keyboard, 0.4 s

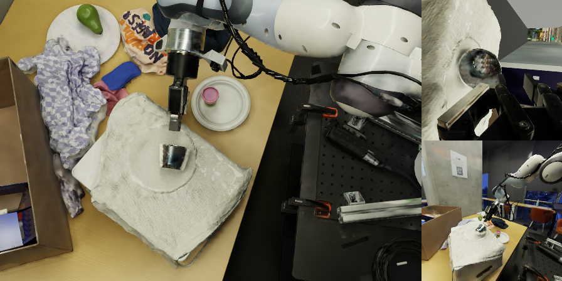R -86 1014 348, -13 33 -93, -6 -94 -33, 33. Camera 1274, 0 96 29, 100 0 0

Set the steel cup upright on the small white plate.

> f1 w1
